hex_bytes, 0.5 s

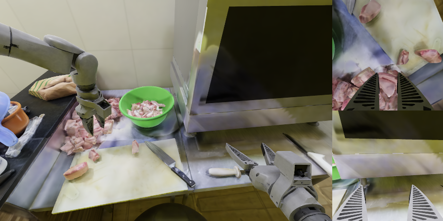R 292 430 284, 2 37 93, 100 -2 -1, 119. L -333 489 419, -20 98 1, -46 -9 -88, 49. Base. Camera 625, 0 66 75, 100 0 0

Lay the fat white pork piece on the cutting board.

80080080080080080001FBBA84584375087B826F34800800800
